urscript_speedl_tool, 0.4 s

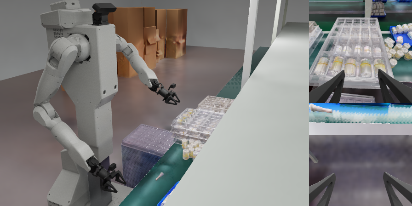R -196 1004 1360, 82 39 -43, -46 -1 -89, 89. L 164 703 1938, 79 48 -38, -43 1 -90, 61. Base. Camera 955, 0 34 94, 100 0 0

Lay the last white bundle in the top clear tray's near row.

speedl(in_tool([0.000, 0.000, 0.000, 0.00, 0.00, 0.00]), a=5) # right
rq_move(2) # right
speedl(in_tool([0.007, -0.028, -0.053, -0.01, -0.17, 0.02]), a=5) # left
rq_move(81) # left
set_base([0.000, 0.000, 0.000])
